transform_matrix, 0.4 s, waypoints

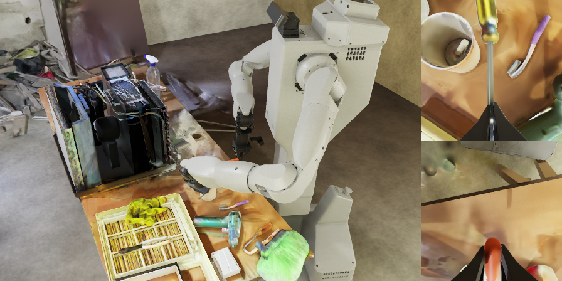R 253 -53 104, 7 1 -100, -14 99 0, 15. L 429 184 120, -34 -37 -87, -73 68 0, 3. Camera 545 1588 1340, -8 -82 -56, -100 9 0
right matrix: -0.988 -0.140 0.068 0.253 -0.140 0.990 0.007 -0.053 -0.068 -0.002 -0.998 0.104; gripper: 0.015
left matrix: -0.592 -0.729 -0.342 0.429 -0.632 0.684 -0.365 0.184 0.501 0.000 -0.866 0.120; gripper: 0.003

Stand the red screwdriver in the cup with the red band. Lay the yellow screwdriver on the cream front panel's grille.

right matrix: -0.932 0.261 -0.250 0.277 0.250 0.965 0.074 -0.015 0.261 0.007 -0.965 0.154; gripper: 0.000
left matrix: -0.080 -0.996 -0.045 0.465 -0.861 0.092 -0.501 0.251 0.503 -0.002 -0.864 0.130; gripper: 0.000
